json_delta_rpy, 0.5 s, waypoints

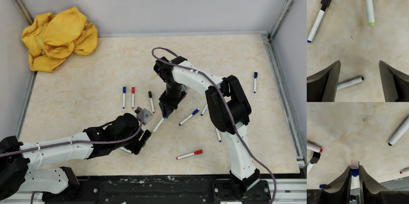R 294 -49 52, -10 3 -99, -58 -81 3, 11. L 185 65 69, 50 -46 -74, -68 -73 0, 60. Camera -162 -22 975, 48 3 -87, 0 -100 -3

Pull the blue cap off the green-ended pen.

{"right": {"position": {"x": -7.9, "y": 14.3, "z": -4.1}, "rotation": {"roll": 0.7, "pitch": -0.6, "yaw": -7.0}, "grip": 0.00}, "left": {"position": {"x": 28.7, "y": -30.1, "z": -12.9}, "rotation": {"roll": 0.2, "pitch": 0.3, "yaw": -0.1}}}
